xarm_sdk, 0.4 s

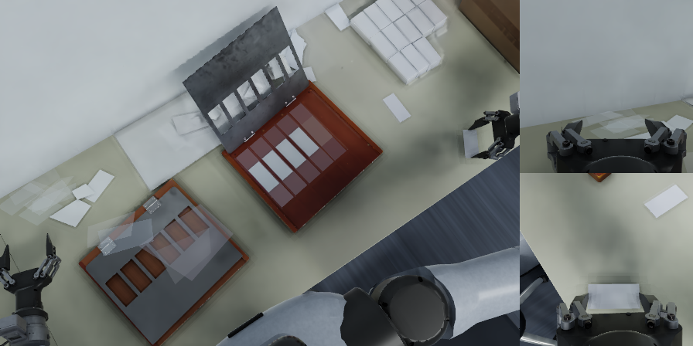R 172 -700 31, 20 29 -94, 82 -57 0, 74. L 533 321 94, 91 -28 -30, -29 -96 1, 90. Camera 107 -22 1222, 23 -15 -96, -55 -84 0
right.set_servo_cartesian([171.9, -699.8, 30.7, 179.9, -20.5, 55.5])
right.set_gripper_position(700)
left.set_servo_cartesian([532.6, 321.2, 94.4, 177.3, -72.7, -14.5])
left.set_gripper_position(850)

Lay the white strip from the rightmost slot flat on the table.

right.set_servo_cartesian([165.0, -707.8, 16.8, 180.0, -20.4, 55.4])
right.set_gripper_position(592)
